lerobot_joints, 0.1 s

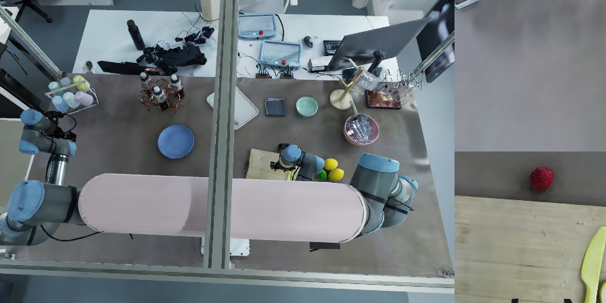R joints 29 -84 117 -80 107 74, 334 -300 69, 3 3 -100, -8 -100 -3, 50. L joints -93 -81 -92 -99 -135 0, 432 891 196, 5 3 -100, 3 -100 -3, 88. Camera -142 -28 1608, 35 2 -94, 3 -100 -1
{"right_j1.pos": 28.5, "right_j2.pos": -84.1, "right_j3.pos": 116.5, "right_j4.pos": -79.5, "right_j5.pos": 107.2, "right_j6.pos": 73.9, "right_grip.pos": 57, "left_j1.pos": -93.4, "left_j2.pos": -81.0, "left_j3.pos": -91.9, "left_j4.pos": -98.8, "left_j5.pos": -134.8, "left_j6.pos": -0.3, "left_grip.pos": 100}

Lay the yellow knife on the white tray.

{"right_j1.pos": 25.3, "right_j2.pos": -94.4, "right_j3.pos": 125.8, "right_j4.pos": -79.9, "right_j5.pos": 106.3, "right_j6.pos": 83.6, "right_grip.pos": 57, "left_j1.pos": -93.4, "left_j2.pos": -81.0, "left_j3.pos": -91.9, "left_j4.pos": -98.8, "left_j5.pos": -134.8, "left_j6.pos": -0.3, "left_grip.pos": 100}
